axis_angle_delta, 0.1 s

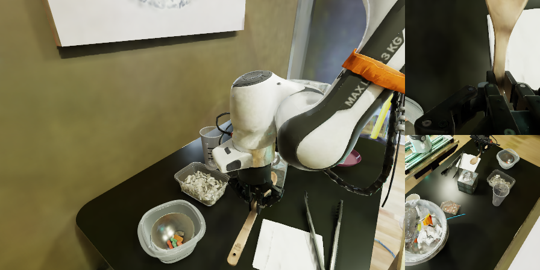R 409 240 133, -4 -14 -99, -97 -22 6, 16. Camera 213 624 562, 62 -63 -46, -72 -69 -3

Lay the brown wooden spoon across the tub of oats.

position: 7.9 -0.5 4.8; rotation: -0.31 0.57 -0.76 11.7; gripper: 0.0
